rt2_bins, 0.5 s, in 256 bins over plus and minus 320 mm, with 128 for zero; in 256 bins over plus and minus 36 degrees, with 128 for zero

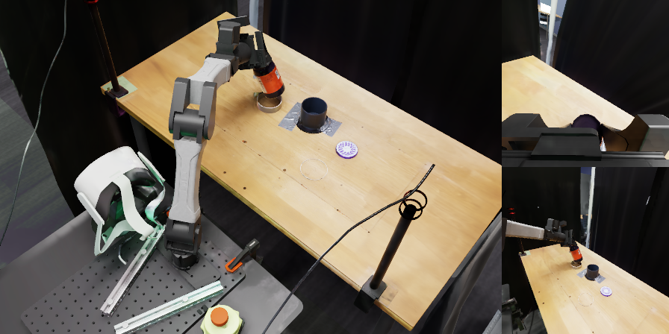R 539 291 161, 90 23 -38, 38 -83 40, 57. Camera -297 -553 1137, 43 45 -78, 73 -69 0

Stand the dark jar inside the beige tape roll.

0 128 128 128 129 129 128 196
